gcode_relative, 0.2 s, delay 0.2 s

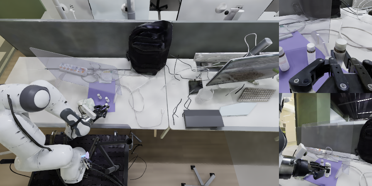R 382 -185 95, 74 -60 -31, -62 -78 3, 23. Camera 5 -464 1106, 44 1 -90, 1 -100 -1

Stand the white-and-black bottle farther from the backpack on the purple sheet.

G91 G1 X-0.4 Y0.1 Z-8.3 A0.1 B0.2 C-0.2 S0.0
